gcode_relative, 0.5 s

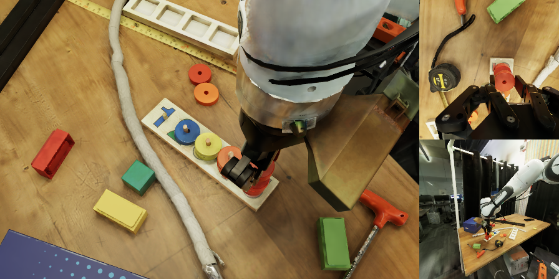R 569 114 80, 0 0 -100, 100 4 0, 35. Camera 763 201 546, -34 -30 -89, -66 75 0

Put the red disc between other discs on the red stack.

G91 G1 X-0.2 Y-0.4 Z-0.9 A0.0 B0.0 C0.0 S24.7
